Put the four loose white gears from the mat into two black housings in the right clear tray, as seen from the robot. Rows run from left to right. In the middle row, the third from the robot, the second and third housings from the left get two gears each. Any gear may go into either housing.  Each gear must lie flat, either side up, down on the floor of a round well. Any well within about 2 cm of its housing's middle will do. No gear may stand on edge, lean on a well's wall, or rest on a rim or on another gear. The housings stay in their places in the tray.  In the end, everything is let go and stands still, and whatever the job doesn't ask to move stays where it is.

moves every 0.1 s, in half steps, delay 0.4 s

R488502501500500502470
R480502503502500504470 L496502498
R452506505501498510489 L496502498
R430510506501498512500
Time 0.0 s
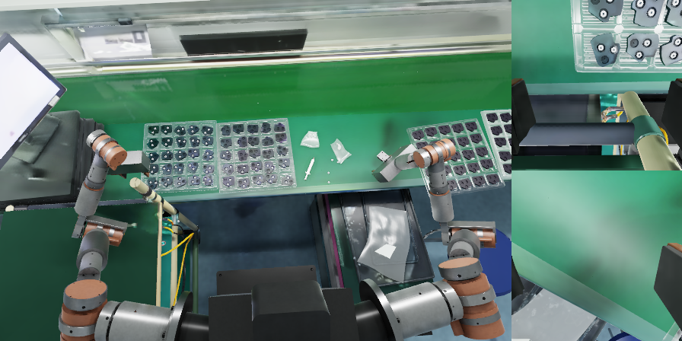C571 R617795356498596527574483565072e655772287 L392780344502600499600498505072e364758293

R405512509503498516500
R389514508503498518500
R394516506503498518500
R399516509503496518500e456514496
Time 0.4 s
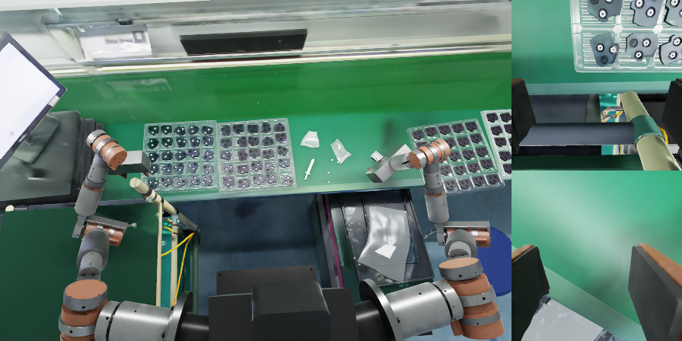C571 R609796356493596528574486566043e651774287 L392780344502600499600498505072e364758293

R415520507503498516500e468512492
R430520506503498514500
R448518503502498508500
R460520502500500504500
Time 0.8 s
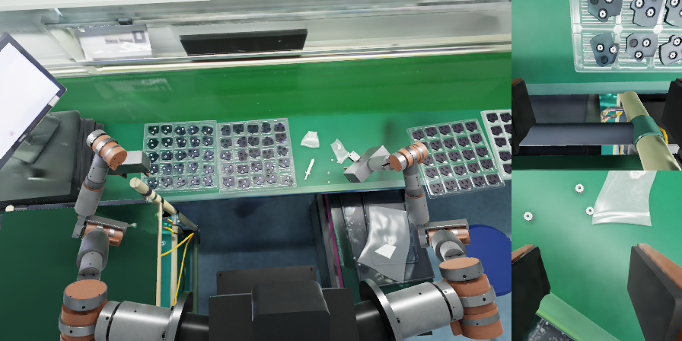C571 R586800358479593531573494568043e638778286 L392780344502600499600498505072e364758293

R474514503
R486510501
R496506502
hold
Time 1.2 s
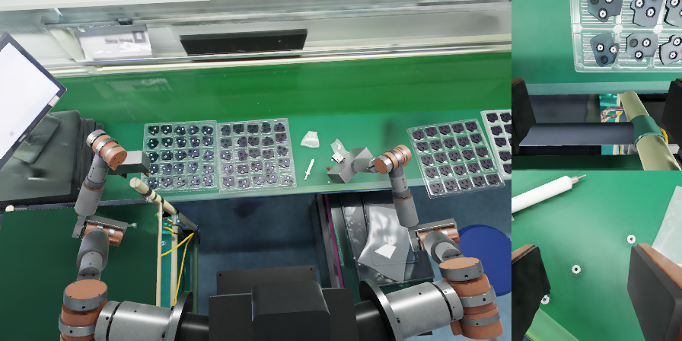C571 R572803360470590532572500569043e632780285 L392780344502600499600498505072e364758293

hold
hold
hold
hold
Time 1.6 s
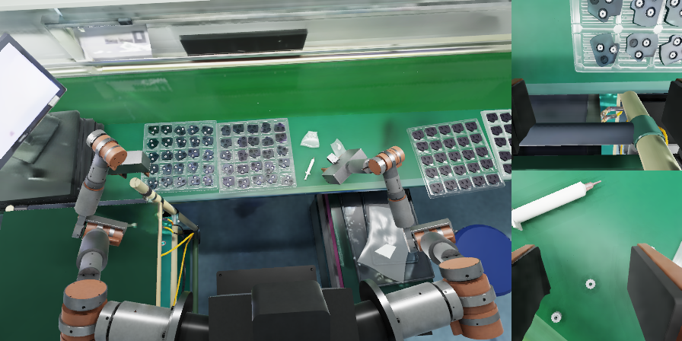C571 R568805359469590532572500569043e630781284 L392780344502600499600498505072e364758293

hold
R500508500500500500476
R498518500500500502476
R500526498500500500492
R500530498
R498522498
R500514498
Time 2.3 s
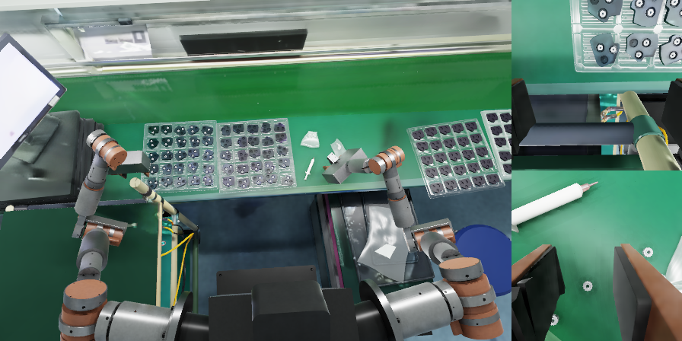C571 R569806360469589532573500569024e630781283 L392780344502600499600498505072e364758293

R500506498
hold
hold
hold
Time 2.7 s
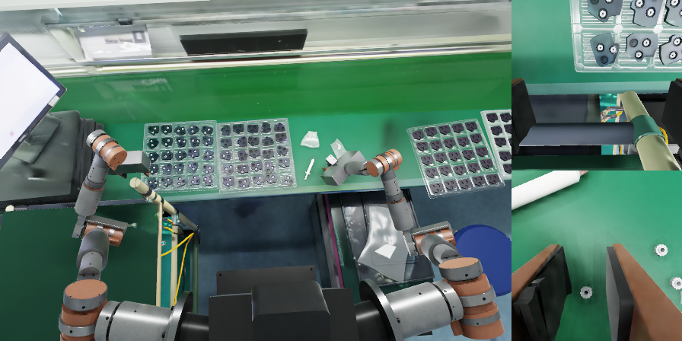C571 R568811360469590532573500569019e630782281 L392780344502600499600498505072e364758293

R500506500
R500512500
R498512498
R498508498
R500506500
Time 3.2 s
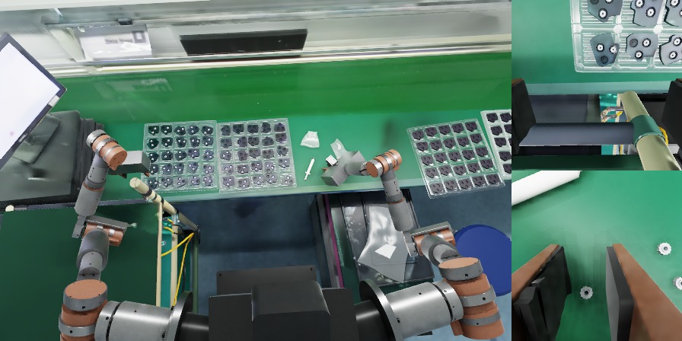C571 R568812360469590532573500569019e630783281 L392780344502600499600498505072e364758293

hold
R500502500
R500502500
R500504498
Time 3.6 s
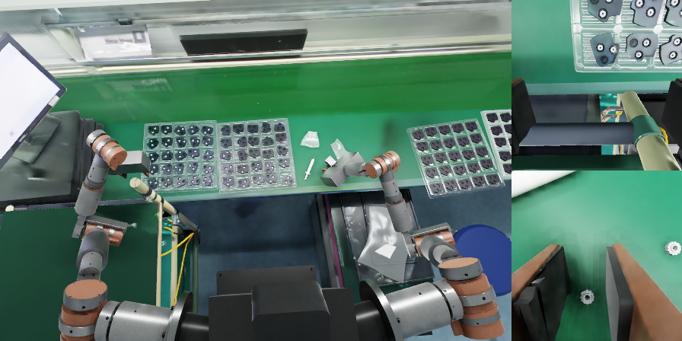C571 R568814360469590532573500569019e630783280 L392780344502600499600498505072e364758293

hold
R500502500
R500502502
R500504500
hold
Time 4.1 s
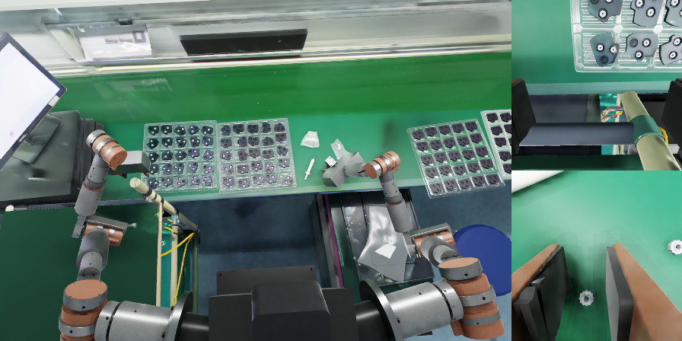C571 R568814360469590532573500569019e630783279 L392780344502600499600498505072e364758293

Re510496503
hold
R500500500
R500498500
R500498498
hold
R500500500500500500487
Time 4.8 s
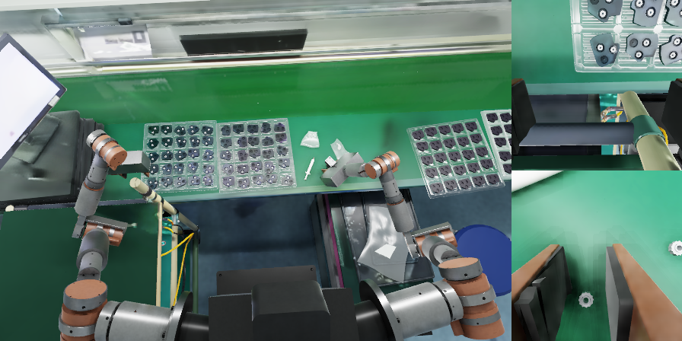C571 R568814360469589533573500569019e631783280 L392780344502600499600498505072e364758293

R500502500500500500487
hold
hold
hold
hold
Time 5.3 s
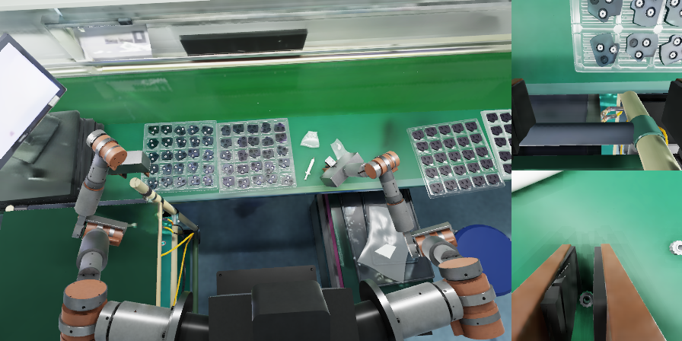C571 R568814360469590532573500569008e631783280 L392780344502600499600498505072e364758293

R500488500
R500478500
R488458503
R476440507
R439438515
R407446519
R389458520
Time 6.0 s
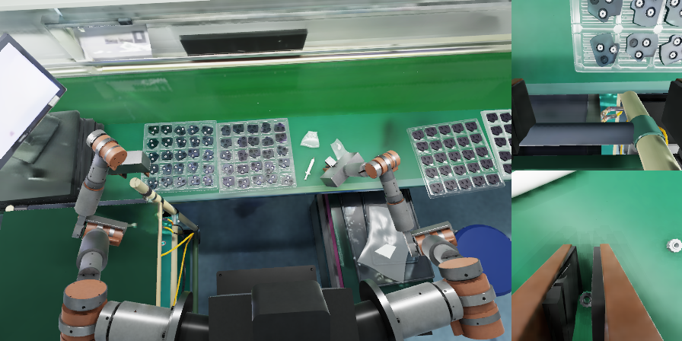C571 R568812359470590532573500569007e630782282 L392780344502600499600498505072e364758293

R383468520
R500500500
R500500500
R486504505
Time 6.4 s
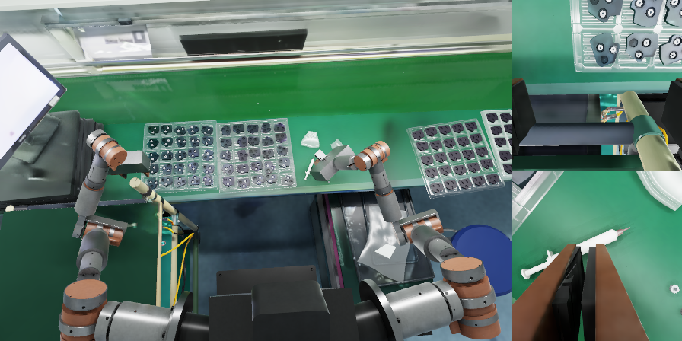C571 R554801362470590532573500569003e619779290 L392780344502600499600498505072e364758293

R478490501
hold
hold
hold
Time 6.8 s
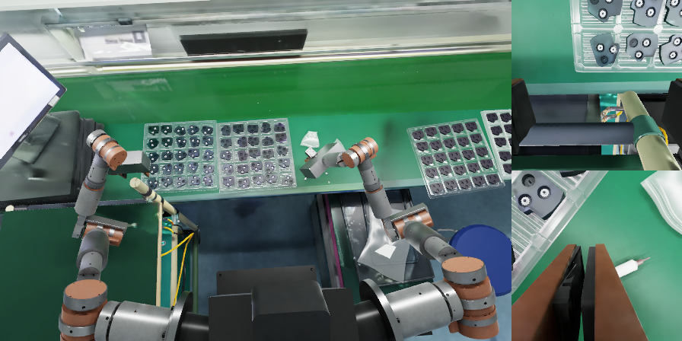C571 R546799363470590532573500569003e612777293 L392780344502600499600498505072e364758293

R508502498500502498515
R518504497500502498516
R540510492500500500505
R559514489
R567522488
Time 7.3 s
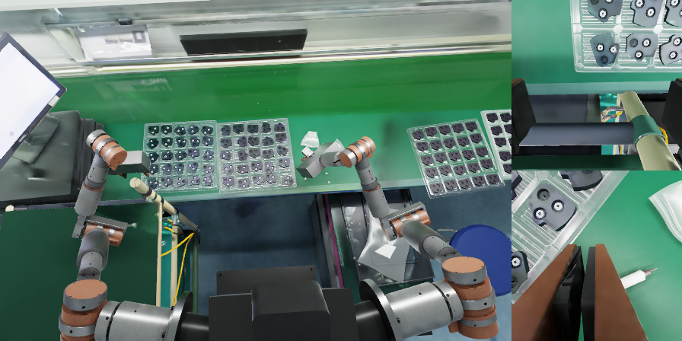C571 R545799363470590532573500569008e611777293 L392780344502600499600498505072e364758293

R567526488
R555532489
R545534490
R528534494
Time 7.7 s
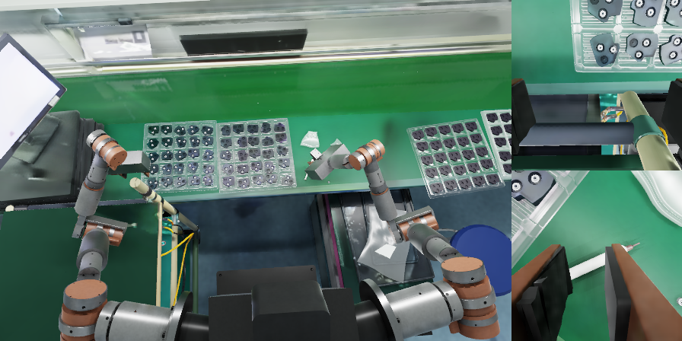C571 R554801362470590532573500568018e618779290 L392780344502600499600498505072e364758293

R514532497
R504524496
R502514498
R502508500e510498501
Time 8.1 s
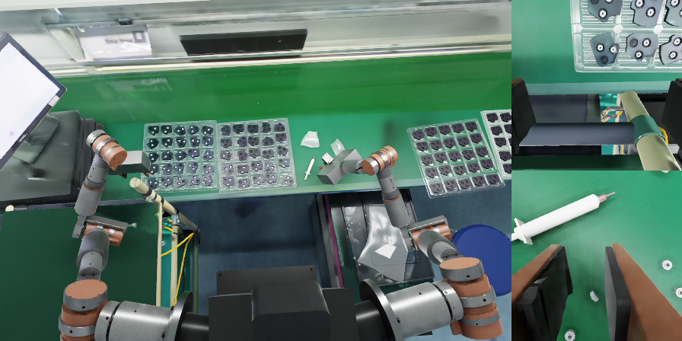C571 R565807360470590533573499568018e627781284 L392780344502600499600498505072e364758293

R500502500e510496503
hold
hold
hold
